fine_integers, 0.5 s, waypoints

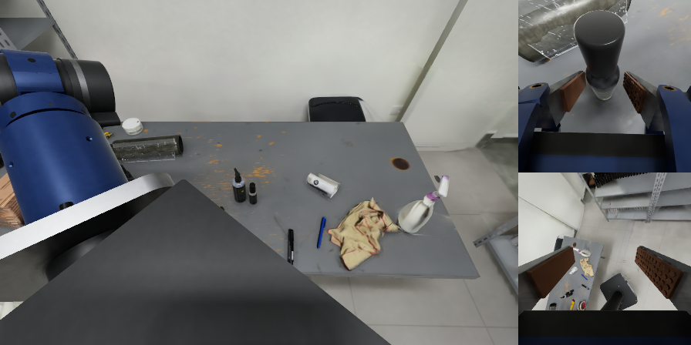R 254 -503 769, 59 2 -81, -51 -76 -39, 75. L 111 851 78, 66 11 -74, 16 -99 -1, 52. Base. Head 40 52. Camera 6 39 871, 47 41 -78, 65 -76 -1
25370,-50290,76867,-26220,9516,-8452,7540,11096,85059,7761,-28658,-2308,-10989,5161,0,0,0,6981,8995

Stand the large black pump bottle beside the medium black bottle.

25379,-50290,76876,-26216,9509,-8422,7540,2840,82549,14754,-28653,-2374,-11048,7528,0,-1,-4,6970,8999
